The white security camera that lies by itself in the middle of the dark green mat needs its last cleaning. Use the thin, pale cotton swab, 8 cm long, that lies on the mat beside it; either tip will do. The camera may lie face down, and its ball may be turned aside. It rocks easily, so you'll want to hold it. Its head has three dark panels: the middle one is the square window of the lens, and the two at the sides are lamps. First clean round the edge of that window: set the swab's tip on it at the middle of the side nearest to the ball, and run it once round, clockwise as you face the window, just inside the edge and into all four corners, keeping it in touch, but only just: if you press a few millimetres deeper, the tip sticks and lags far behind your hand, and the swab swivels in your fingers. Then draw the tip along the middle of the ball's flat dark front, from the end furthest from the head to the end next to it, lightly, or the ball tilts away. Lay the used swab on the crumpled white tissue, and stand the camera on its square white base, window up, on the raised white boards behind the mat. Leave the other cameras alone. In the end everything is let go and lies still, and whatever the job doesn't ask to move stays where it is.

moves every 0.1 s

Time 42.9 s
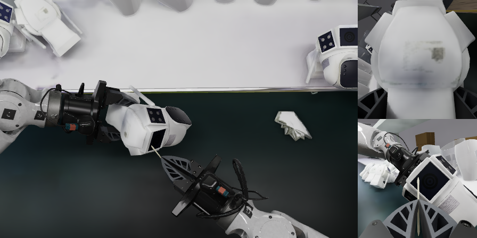C571 R486672285422512562563512577002e599637204 L472679309590544501471562427065e384618241

R502495505
R502495506
R502495506
R502494506
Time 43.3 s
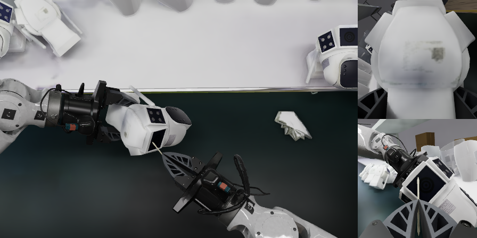C571 R486671286422512562563512577002e599636205 L472679308590544501471562427065e384618241

R502494506
R502495505
R503494506
R503494506
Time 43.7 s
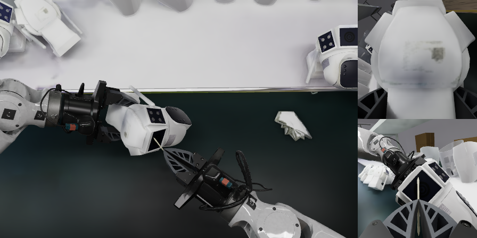C571 R487669288422512562563512577002e600636206 L472679308590544501471562427065e384619241

R502495505
R501494505
R501495504
R501496503
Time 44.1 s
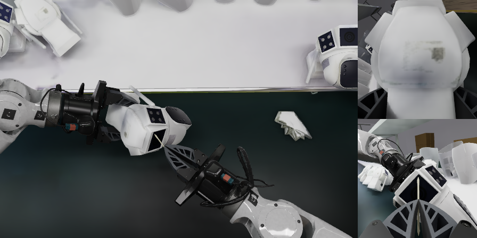C571 R487668290422512562563512577002e600636207 L472679308590544501471562427065e384619241

R501498502
R500498502
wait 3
R501501501
R502503502
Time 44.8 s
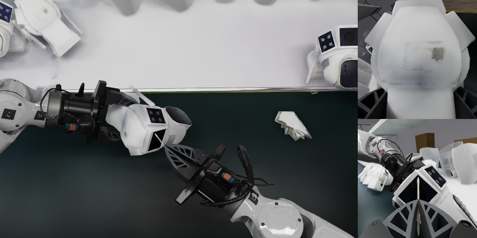C571 R488668290422512561563511577002e600636207 L472679308590544501471562427065e384619241

R503505503
R503506502
R504506502
R503506502
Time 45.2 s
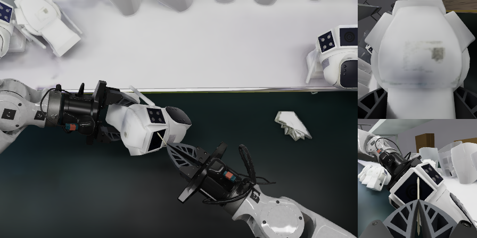C571 R489670291422512561563511577002e600636207 L472679308590544501471562427065e384619241

R504506502
R504506502
R504506503
R504507503
